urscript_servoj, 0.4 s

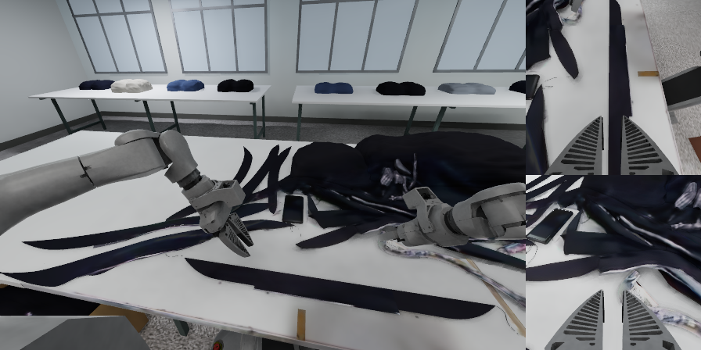R joints -109 -67 22 -125 95 -60 -31, 227 -349 75, 57 9 -82, 16 -99 0, 31. L joints 30 63 61 -118 -19 35 -71, 169 83 108, -10 -49 -87, -98 19 0, 30. Base. Camera -235 27 593, 85 1 -52, 0 -100 -2
servoj([-1.9012, -1.1607, 0.3861, -2.1791, 1.6577, -1.0499, -0.5333]) # right
rq_move(188) # right
servoj([0.5306, 1.0983, 1.0694, -2.0535, -0.3308, 0.6184, -1.2441]) # left
rq_move(192) # left
set_base([0.000, 0.000, 0.0000])

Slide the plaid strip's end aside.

servoj([-1.8925, -1.1651, 0.3615, -2.1645, 1.6420, -1.0379, -0.5159]) # right
rq_move(193) # left
